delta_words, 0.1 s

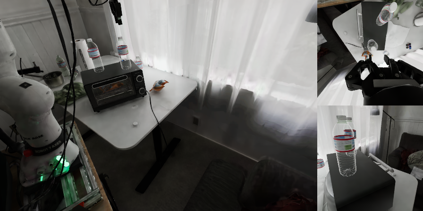R -230 161 944, 1 100 2, -45 -2 89, 50. Camera 632, -4 63 78, 100 6 0

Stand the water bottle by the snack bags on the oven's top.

R left 3 up 5 near 2 tipnear 1 tipleft 1 close 1
